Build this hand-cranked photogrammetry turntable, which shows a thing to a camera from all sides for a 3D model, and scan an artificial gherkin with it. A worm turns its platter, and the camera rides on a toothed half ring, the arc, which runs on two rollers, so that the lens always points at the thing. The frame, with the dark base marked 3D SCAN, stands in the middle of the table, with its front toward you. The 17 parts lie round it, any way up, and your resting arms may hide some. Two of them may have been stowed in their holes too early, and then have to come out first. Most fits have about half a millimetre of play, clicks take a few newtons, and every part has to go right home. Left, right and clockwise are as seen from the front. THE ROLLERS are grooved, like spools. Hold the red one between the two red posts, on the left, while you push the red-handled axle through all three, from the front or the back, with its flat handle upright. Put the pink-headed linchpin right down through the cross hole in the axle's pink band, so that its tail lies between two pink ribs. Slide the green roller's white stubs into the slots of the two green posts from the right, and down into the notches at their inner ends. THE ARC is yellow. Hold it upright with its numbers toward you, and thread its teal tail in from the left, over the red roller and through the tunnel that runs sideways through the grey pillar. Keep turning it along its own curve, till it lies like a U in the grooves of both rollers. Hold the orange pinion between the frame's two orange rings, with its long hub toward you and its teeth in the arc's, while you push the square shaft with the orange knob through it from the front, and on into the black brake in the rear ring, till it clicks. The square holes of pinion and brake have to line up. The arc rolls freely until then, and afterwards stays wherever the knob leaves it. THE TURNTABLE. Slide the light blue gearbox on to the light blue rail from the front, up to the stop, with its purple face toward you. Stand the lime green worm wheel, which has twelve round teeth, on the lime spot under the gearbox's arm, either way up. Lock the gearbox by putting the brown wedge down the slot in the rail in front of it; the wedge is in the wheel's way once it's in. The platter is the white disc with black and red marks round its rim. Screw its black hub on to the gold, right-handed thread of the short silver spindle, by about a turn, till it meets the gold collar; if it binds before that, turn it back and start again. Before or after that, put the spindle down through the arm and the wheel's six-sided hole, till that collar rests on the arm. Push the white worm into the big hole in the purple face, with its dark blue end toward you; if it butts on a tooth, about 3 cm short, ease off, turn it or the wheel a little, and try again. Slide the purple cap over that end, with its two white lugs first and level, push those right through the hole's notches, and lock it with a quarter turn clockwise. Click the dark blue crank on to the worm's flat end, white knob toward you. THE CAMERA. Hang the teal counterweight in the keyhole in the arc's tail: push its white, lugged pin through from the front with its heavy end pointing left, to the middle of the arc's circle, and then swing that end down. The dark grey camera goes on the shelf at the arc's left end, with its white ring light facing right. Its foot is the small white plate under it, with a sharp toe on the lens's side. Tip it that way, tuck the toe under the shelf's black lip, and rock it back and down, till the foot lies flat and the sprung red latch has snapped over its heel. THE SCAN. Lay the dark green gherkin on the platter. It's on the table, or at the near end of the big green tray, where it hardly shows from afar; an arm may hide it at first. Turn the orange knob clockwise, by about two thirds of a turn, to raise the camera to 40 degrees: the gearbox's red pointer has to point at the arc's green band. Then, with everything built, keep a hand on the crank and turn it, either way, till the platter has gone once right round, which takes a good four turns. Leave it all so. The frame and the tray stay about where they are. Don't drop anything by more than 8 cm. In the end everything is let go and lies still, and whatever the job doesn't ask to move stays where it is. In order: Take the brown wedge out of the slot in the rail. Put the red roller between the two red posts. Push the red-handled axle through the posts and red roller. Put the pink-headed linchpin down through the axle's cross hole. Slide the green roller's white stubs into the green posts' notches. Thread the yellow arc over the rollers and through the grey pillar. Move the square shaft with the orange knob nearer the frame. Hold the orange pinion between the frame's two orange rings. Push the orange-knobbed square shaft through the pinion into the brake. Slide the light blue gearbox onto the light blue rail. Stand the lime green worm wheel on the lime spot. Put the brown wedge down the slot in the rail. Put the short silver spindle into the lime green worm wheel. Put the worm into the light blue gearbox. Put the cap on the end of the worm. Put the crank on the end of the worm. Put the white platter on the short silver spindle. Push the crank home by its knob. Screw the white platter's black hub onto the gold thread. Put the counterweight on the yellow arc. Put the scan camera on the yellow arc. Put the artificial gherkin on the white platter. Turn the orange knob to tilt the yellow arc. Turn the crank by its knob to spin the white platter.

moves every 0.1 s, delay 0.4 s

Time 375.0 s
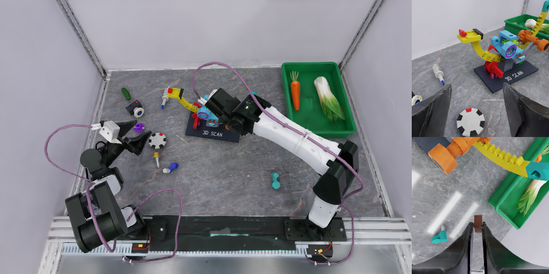C561 R526684366511576564561444556009 L440686366564486576576499435065

R477476516526519524492
R475478517526518525492
R474481517525518525492
R472485517525518525492
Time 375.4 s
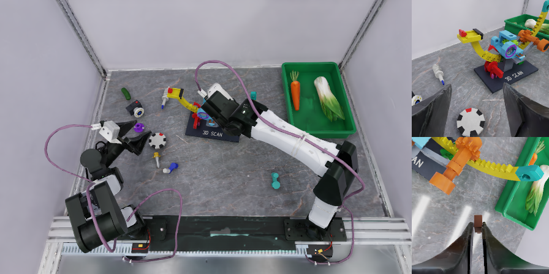C561 R521683369511567573576446538009 L440686366564486576576499435065

R471488517524517525492
R469494518524517525492
R467500519523517525492
R465503519523516525492
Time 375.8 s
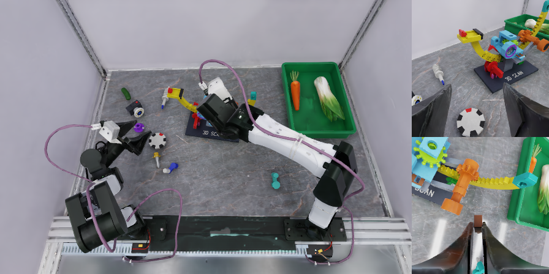C561 R516680373511555583588456518009 L440686366564486576576499435065

R465503519523516525492
R473498514519513521492
R476497512517511519492
R480497509515510517492
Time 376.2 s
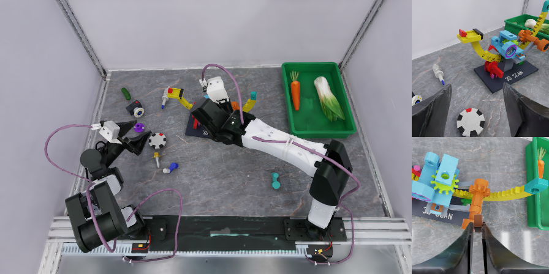C561 R509683378512544589596471501009 L440686366564486576576499435065

R481499508515509516492
R482502506513508514492
R484502505511507512492
R488496503510506510492
